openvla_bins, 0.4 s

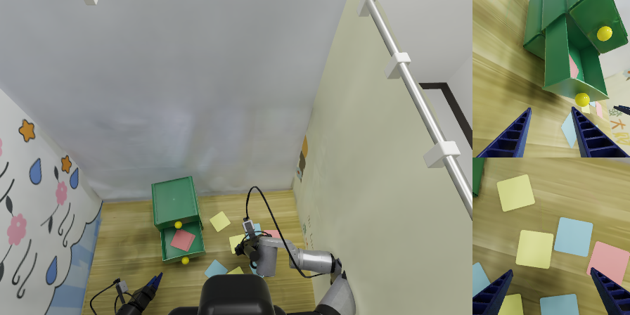R 59 363 1229, -20 5 98, 93 -31 21, 97. L -323 486 1152, 31 -52 80, 64 -51 -58, 52. Camera 1368, 0 -49 -87

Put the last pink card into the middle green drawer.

160 131 146 123 144 150 239 128 128 128 128 128 128 129
